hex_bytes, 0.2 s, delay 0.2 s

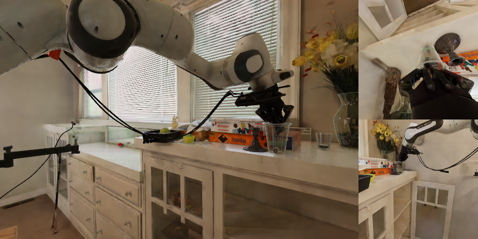R 369 60 642, 43 88 21, -51 4 86, 13. Camera 152, 0 4 100, 100 1 0

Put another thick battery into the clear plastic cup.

80C7F67F9800800800AE9
